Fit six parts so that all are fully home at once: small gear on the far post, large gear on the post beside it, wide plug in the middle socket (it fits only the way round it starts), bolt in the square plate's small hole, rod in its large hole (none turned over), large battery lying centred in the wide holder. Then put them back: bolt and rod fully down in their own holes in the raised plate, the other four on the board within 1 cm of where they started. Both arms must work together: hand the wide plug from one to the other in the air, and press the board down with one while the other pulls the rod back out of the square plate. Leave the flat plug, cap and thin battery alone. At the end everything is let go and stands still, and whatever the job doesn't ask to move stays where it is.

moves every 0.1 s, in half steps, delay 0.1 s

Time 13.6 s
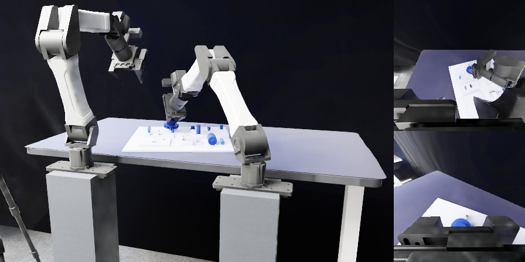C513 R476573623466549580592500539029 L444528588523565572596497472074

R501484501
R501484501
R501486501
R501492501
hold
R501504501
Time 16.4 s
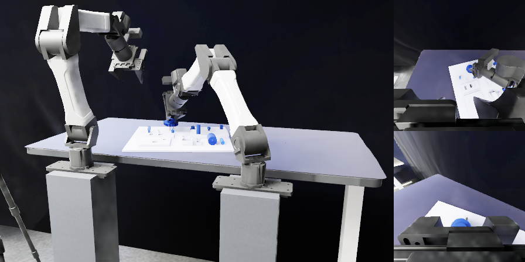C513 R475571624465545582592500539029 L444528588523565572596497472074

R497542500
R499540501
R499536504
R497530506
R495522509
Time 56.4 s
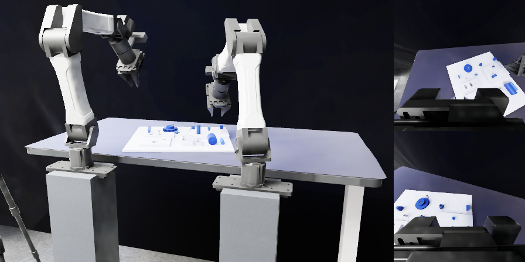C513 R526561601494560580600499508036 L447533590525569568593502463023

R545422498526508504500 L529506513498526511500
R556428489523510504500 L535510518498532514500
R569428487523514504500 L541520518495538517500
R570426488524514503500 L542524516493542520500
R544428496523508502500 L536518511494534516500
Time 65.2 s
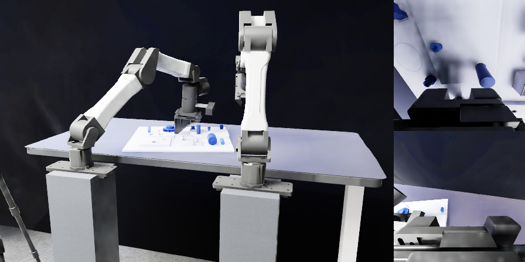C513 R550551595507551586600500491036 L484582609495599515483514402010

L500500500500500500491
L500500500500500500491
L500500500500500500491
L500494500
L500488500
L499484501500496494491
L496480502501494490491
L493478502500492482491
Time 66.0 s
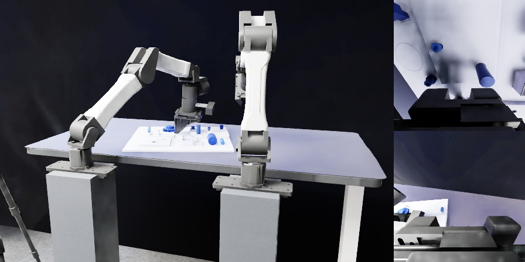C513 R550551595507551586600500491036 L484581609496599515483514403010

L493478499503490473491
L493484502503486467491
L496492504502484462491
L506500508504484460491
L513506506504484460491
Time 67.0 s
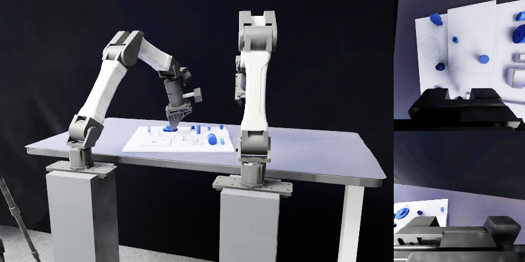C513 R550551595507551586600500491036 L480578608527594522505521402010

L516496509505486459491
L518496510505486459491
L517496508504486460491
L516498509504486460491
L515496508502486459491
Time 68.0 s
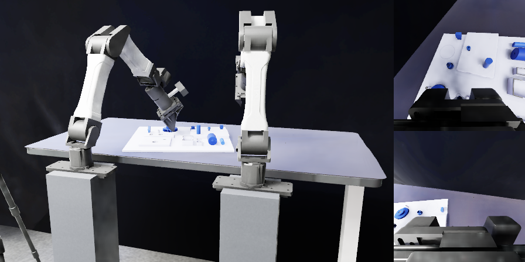C513 R550551595507551586600500491036 L480578608557575534531519407010

L513488509505488459491
L512488508505488459491
L512488508505488459491
L513486509505488459491
L510484509505488459491
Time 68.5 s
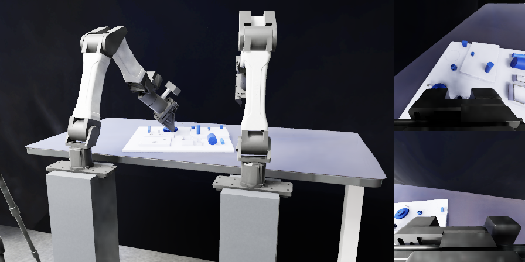C513 R550551595507551586600500491036 L480578608568561542542514410010

L510482509505488459491
L509482508505488459491
L509480508505488459491
L509480508505490459491
L507482507505490462491
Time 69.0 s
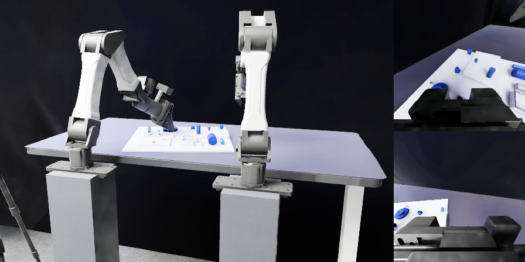C513 R550551595507551586600500491036 L480577609575544550553507415010

L509488505504492466491
L507496501503494473491
L506506500499496477491
L501514499495498485491
L500522497492500490491
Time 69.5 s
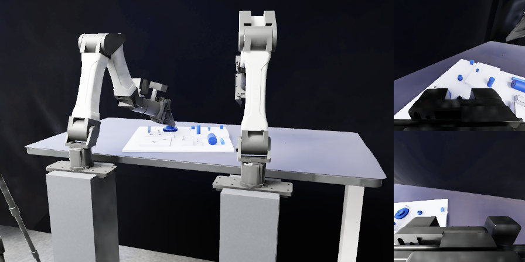C513 R550551595507551586600500491036 L481573610578529556558504418010

L500524494491502495491
L500528492490502496491
L498532490489502498491
L498530490490502499491
L498520493494502500491
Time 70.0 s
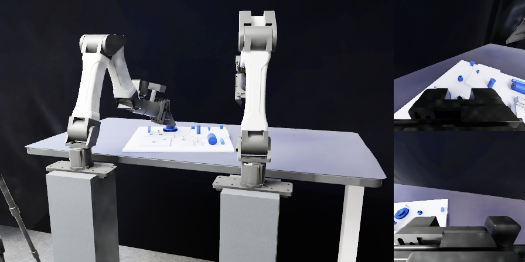C513 R550551595507551586600500491036 L481575610578529555558500418010

L501508496
L500498500
hold
hold
hold
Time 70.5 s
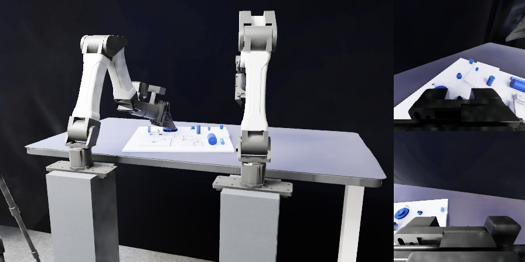C513 R550551595507551586600500491036 L481576610579530554557499418010

L499502501501498499491
L497508503504498496491
L497512503504498496491
L497516503503498494491
L500510503
L503504503
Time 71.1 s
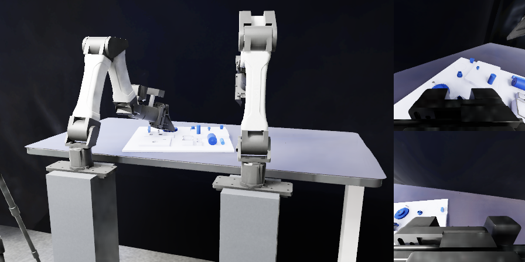C513 R550551595507551586600500491036 L480579610579527555558499418010

L503502503
L501504501
L503506500
L501506499
L501504499
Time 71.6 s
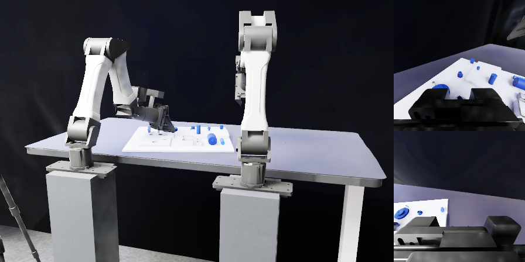C513 R550551595507551586600500491036 L480579610579526556558499418010

L501504499
L501504499
L501504499
hold
hold
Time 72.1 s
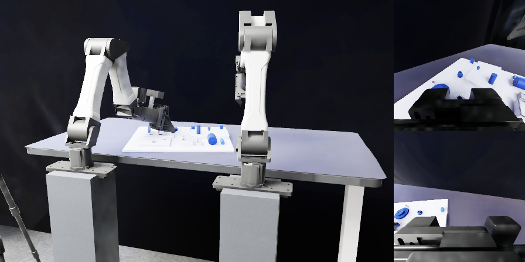C513 R550551595507551586600500491036 L480579610579526556558499418010

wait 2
L500502500500500500518
L500500500500500500518
L500500500500500500517
L495502506
L495502506
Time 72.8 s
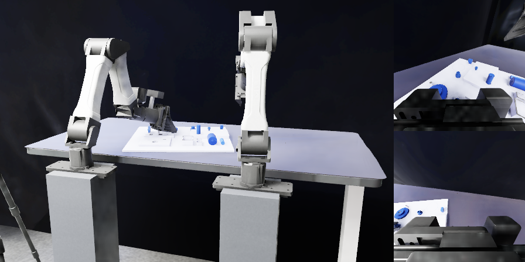C513 R550551595507551586600500491036 L481579609580525554556498417028

L495502506
L496502504
L496502504
L496502504
L496494504
L496484504
L496474504
L496466504
L497442503
L501418501
R492502503 L490396502504504501500
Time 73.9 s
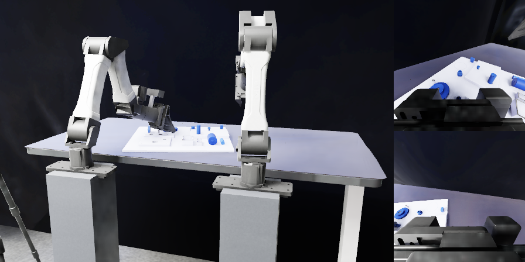C513 R550551595507551586600500491036 L480577609577529556559497420027

R482506508500498500500 L475388501503506503500
R475508513500496500500 L463398496499508504500
R463512520501492501500 L448426486492512509540
R453514528503490500500 L441452473486516512540
R445510534504490501500 L434466465484518515535
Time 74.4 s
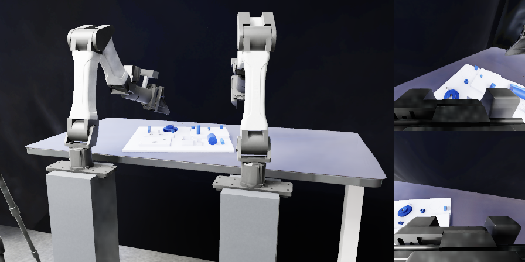C513 R545554596503552585600500496036 L470559613575532558561501421061

R458500529504492501500 L456474465485518511513
R454498534507492501500 L457468464488518511500
R447500538507492501500 L453462466488520511500
R433508545507488501500 L440454465488520511500
R444508535504490501500 L453454471493518507500
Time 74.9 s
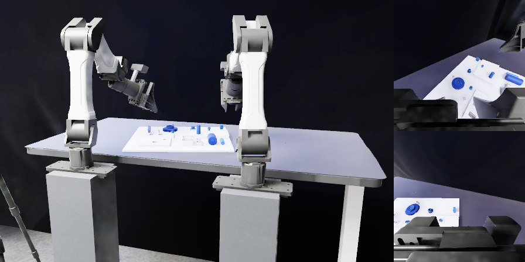C513 R533557602496551586600500504036 L455557611572546552559500419073

R445508534504490501500 L453454468493518507500
R445506537506490503500 L453456463490518508500
R433508545506488503500 L443450465489518509500
R447506535506490503500 L459458471492516506500
R441508533504490501500 L463468469490516505500
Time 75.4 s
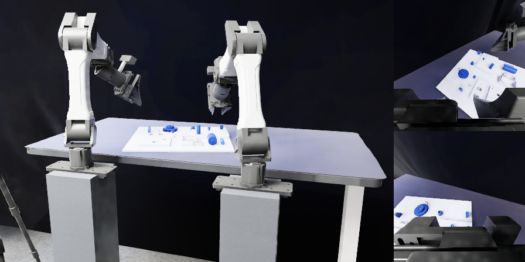C513 R520562608488551585599500513036 L440549610568555549557502418073

R441510536504490501500 L466482466486516504500
R433510545504488501500 L460480469485516505500
R427516542503486503500 L459476474489514503500
R437516534503486503500 L468474476492512503500
R450514528503490503500 L480478477493512502500
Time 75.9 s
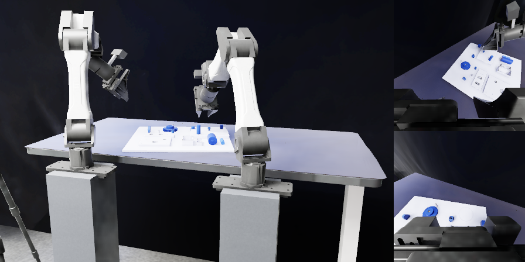C513 R507566615481550585598500521036 L430546607565563542554500416073

R464510522503492503500 L491482481494512497500
R473512518503494503500 L494486486497508497500
R478514515503494503500 L498486490498506496500
R481514515 L503484494501506496500
R484514512 L503482500503506497500
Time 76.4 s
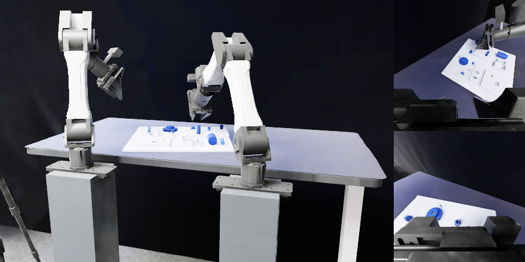C513 R503569617479550584597500524036 L427545605565566537551497414073

R484510512 L500482503503504497500
R485504511 L502484504504504496500
R488504511 L504486504504502496500
R489508509 L504486504504502496500
R492508509 L507486504504502496500
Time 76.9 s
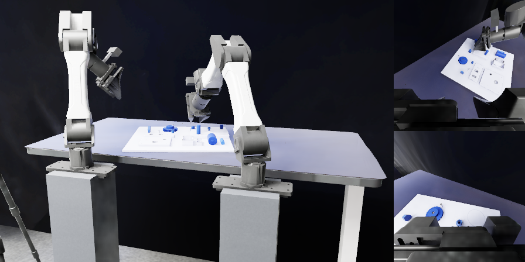C513 R501572618478550584597500525036 L426545604565567535550497413073

R493508507 L506486505504502496500
R493504505 L506486505504502496500
R494502503 L506488505504502496500
R494500503 L506492503503502494500
R494502503 L506496500
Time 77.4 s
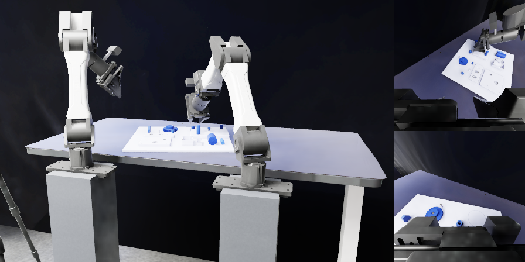C513 R501572618478549584597500525036 L426543605566566536549498413073

R496502502 L504498501
R496502502
hold
hold
R499496501
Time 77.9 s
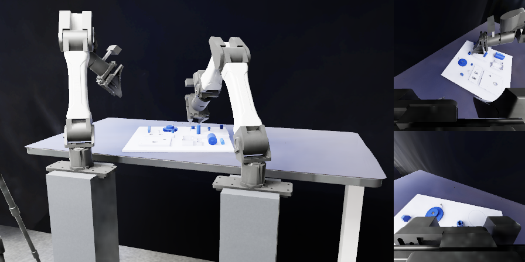C513 R500573619477549584597501526036 L427543605567565536549497413073

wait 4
R499504507
R498510514
R497516519
R498520517
R501518511
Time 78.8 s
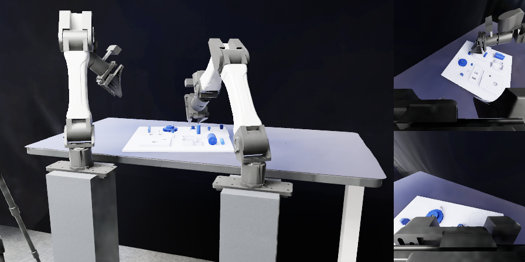C513 R499574621477548585597501526036 L427543605567565536549497413073

R500516508
R500514508
R502512507
R502514504
R503514503
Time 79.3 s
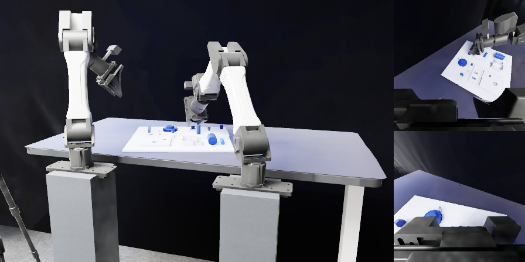C513 R499577623477549584597501526036 L427543605567565536549497413073

R503510503
R503508503
R503504503
hold
hold
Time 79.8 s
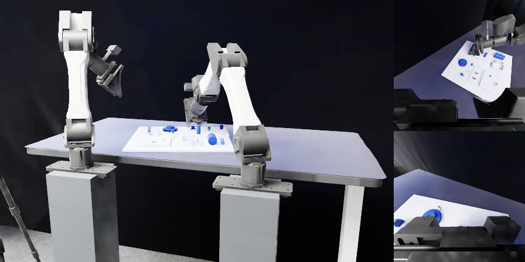C513 R499578623477549584597501526036 L427543605567565536549498413073

hold
R503502500
R503502500
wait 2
R501502499499500499476
R501502499499500499476
R501502499499500499487
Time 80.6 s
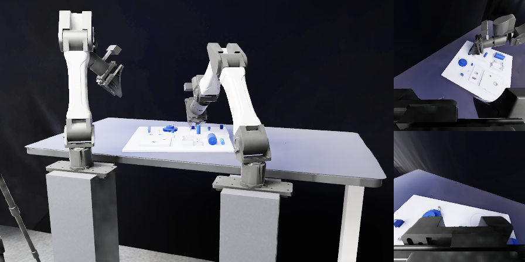C513 R499578623477549584597501526013 L427543605567565536549498413073

hold
hold
hold
R501502499499500499486
R501502499499500499486
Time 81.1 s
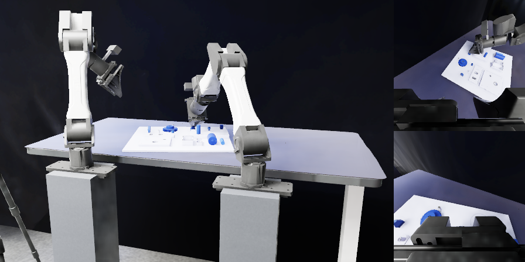C513 R499577624477548584597501526012 L427543605567565536549498413073

R501504499499500499488
R503504497499500499488
R503504497499500499488
R501490499
R500478500
R497446503501500501490
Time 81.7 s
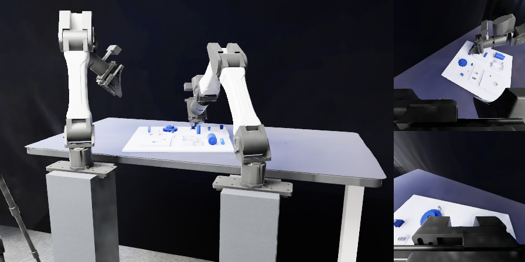C513 R499578623477550584597501526012 L427543605567565536549498413073

R494414503
R467414516510496504490
R442418526519492506490
R421428531523488507490
R415456528522488506490
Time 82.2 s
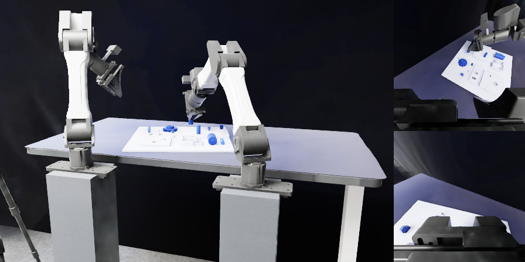C513 R493567627474546585596501529012 L427543605567565536549498413073

R425482529519488506490
R442502526514492505490
R460504520511494502490
R470500519513496504490
R475492518513496504490
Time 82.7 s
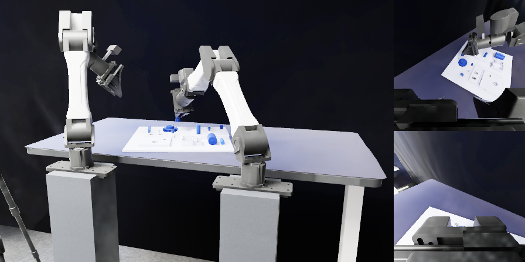C513 R482569630468541586594501534012 L427543605567565536549498413073

R477488517514498505490
R477490517513498504490
R478494512511498502490
R481496512510498504490
R485498511509498502490
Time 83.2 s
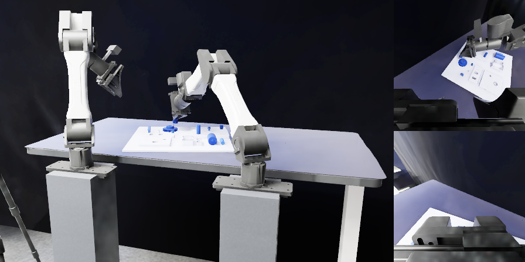C513 R479571632467538586593501535012 L427543605567565536549498413073

R489496509509498502490
R490490508509500502490
R492484509509500502490
R490484508509500502490
R492486506509498502490
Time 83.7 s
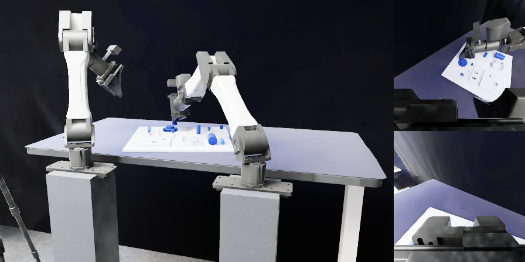C513 R479573632467538586593501536012 L427543605567565536549498413073

R492486506509498502490
R493488505507498501490
R496494502
hold
hold
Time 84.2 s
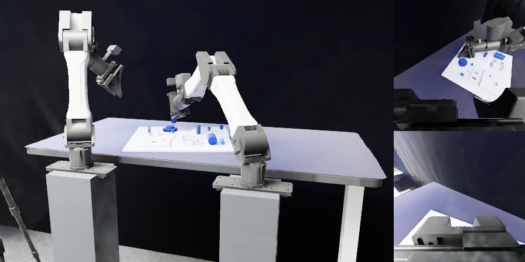C513 R478570633466534588593501536012 L426543605567565536549498413073

R501504499
R503506497
R503506497
R501506499
R501506499
R501506499
R501506499
R501506499
R501506499
R501506499
R501506499
R501506499
R501504499
R501504499
R501504499
hold
R500506497
R501510496
R501512496
R501512499
R499508501
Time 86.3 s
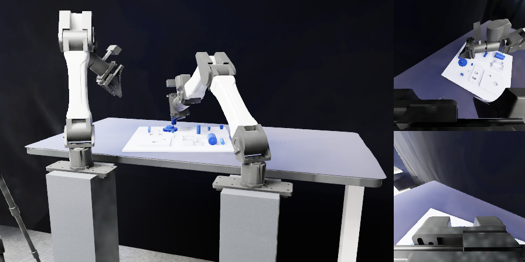C513 R478573633466535587593500536012 L426543605567565536549498413073

R500504503
R502504504
R502506504
R502506504
R501506501
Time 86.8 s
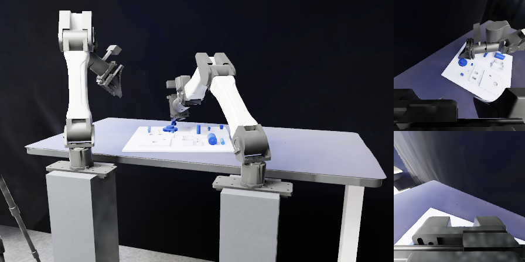C513 R478573633466534587593500536012 L426543605567565536549498413073

R501506501
R500506500
R500506500
R500506500
R501506499
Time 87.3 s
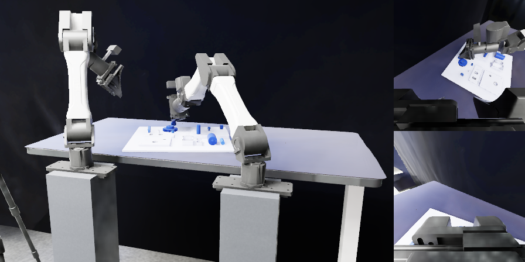C513 R478573633466533588593500536012 L426543605567565536549498413073

R500506497
R500506497
R500506497
R500506497
R501506499
R501506499
R500506497
R500506497
R501504499
R501504499
R500504497
R500504497
R501504499
R501504499
R500504497
R500504497
R501504499
R501504499
R500504500
R499504501
R499504504
R499504507
R498504509
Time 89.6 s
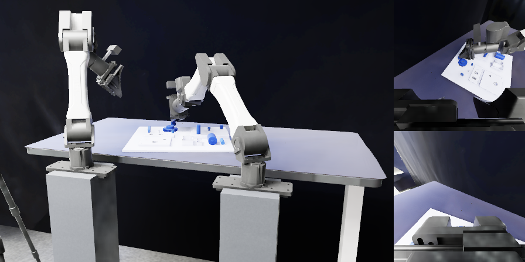C513 R477573633465533588593500537012 L426543605567565536549498413073

R496504510
R496502510
R498500509
R499494507
R499488507
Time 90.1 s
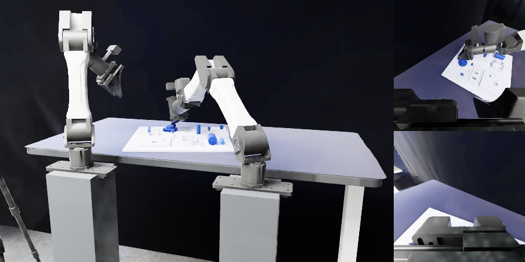C513 R477576634465535587593500537012 L426543605567565536549498413073

R497486506
R497486506
R497486506
R500486506
R499486504
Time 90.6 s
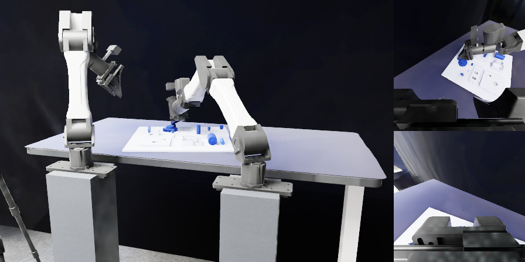C513 R477576634466536587593500537012 L426543605567565536549498413073

R497486506
R497486506
R499486504
R500486506
R499486504
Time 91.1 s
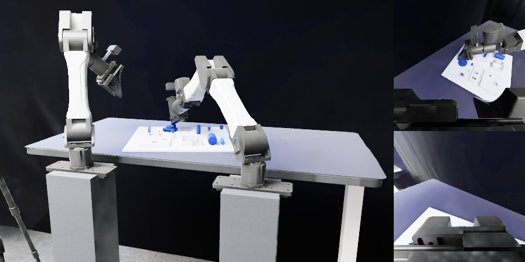C513 R477576634466536587593500537012 L426543605567565536549498413073

R499486504
R499488504
R499488504
R499488504
R499488504
R499488504
R499488504
R499488504
R499488504
R497490503
R499492501
R499492501
R500492503
R500494503497502500490
R500494503496502499490
R497496503490502496490
R499502504486502495490
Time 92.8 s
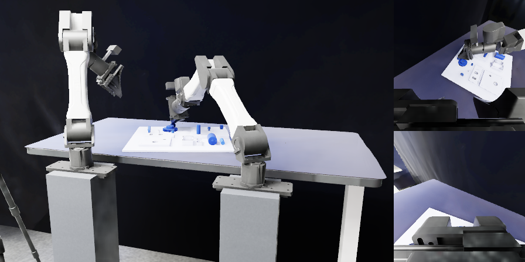C513 R477575635466537586593500537012 L426543605567565536549498413073

R500506503484502494490
R503510503486502495490
R501512501488502495490
R501516501490500496490
R501520501491500498490
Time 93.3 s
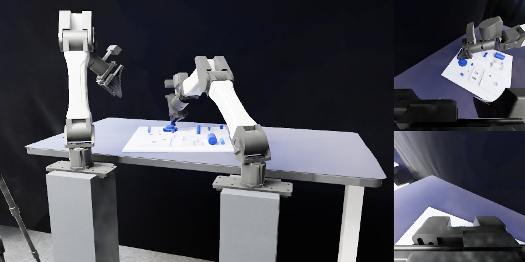C513 R477575635467545583593501536012 L426543605567565536549498413073

R503524500493500496490
R500526500494500497490
R500528500494500497490
R500528500494500497490
R500528500494500497490
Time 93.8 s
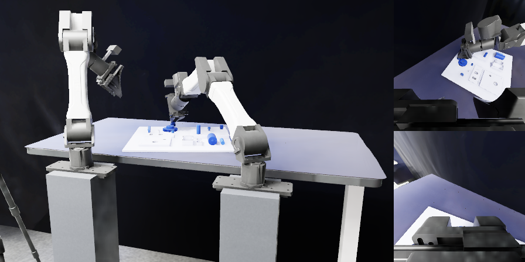C513 R477575635467547582593501536012 L426543605567565536549498413073

R501526499
R501526499
R501524499
R501524499
R501522499
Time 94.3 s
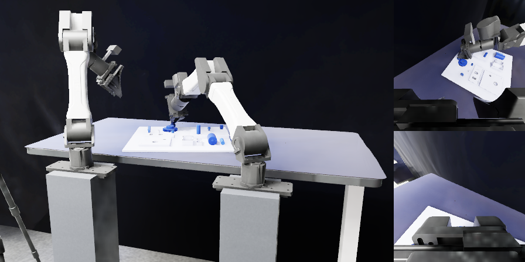C513 R477577635468548582593501536012 L426543605567565536549498413073

R500514497
R500504497
R500504497
R501502499
R501500501
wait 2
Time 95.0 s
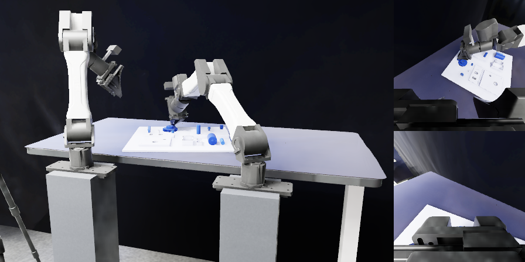C513 R477578635468549581593501536012 L426543605567565536549498413073

R500500500500500500526
R500500500501500501526
R500498500501500501524
hold
hold
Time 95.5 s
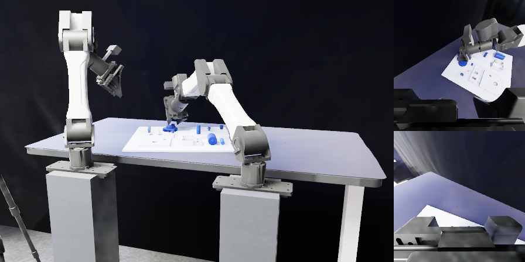C513 R477577636468548582593501536038 L426543605567565536549498413073

R501504496
R501504496
R501490496
R501476496
R501440496
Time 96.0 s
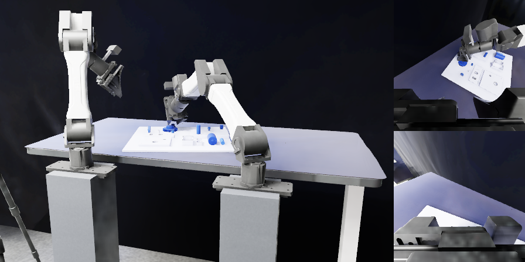C513 R477578636468548582593501536038 L426543605567565536549498413073

R501406496
R532386488500506500500
R563376481503512500500
R585404469500516500500
R606426469500520500500
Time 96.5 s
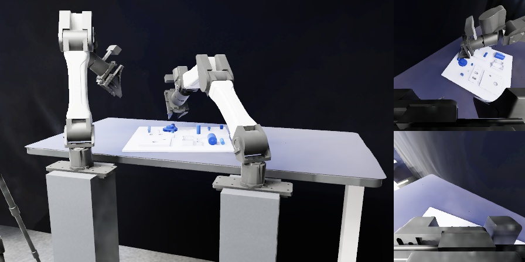C513 R480567632470550581594501535038 L426543605567565536549498413073

R609448475500522500500
R606462478501522501500
R597462477504520501500
R590452478507520504500
R590438481510520504500
